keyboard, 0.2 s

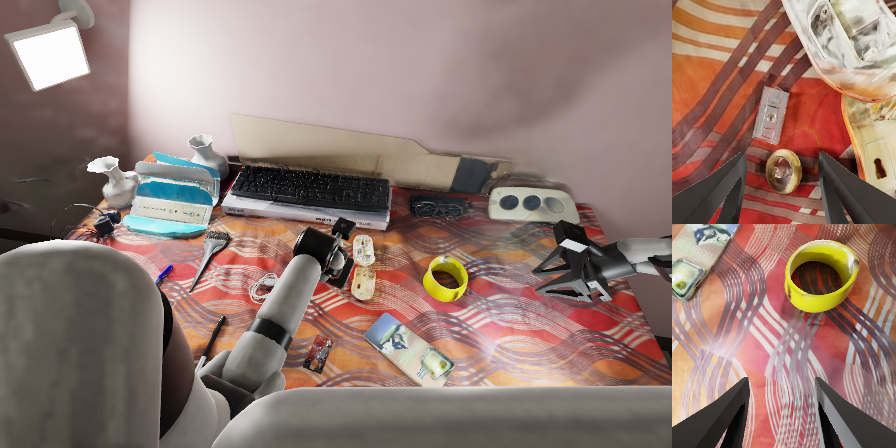R 387 525 355, -63 76 17, 26 0 97, 41. L 0 652 464, 20 89 41, 89 1 -46, 45. Base. Camera 667, 0 72 69, 100 0 0

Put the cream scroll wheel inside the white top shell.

R> x1 L> f2
